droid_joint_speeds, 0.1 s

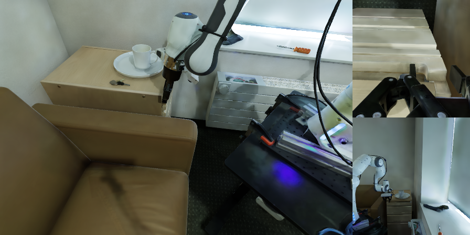R joints 10 46 8 -118 -18 172 -9, 556 226 18, 13 11 -99, -65 76 0, 52. Camera 106 624 519, 47 -50 -72, -68 -73 6

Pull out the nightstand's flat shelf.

[-0.01, 0.00, 0.01, -0.01, -0.03, 0.00, 0.03, 0.42]
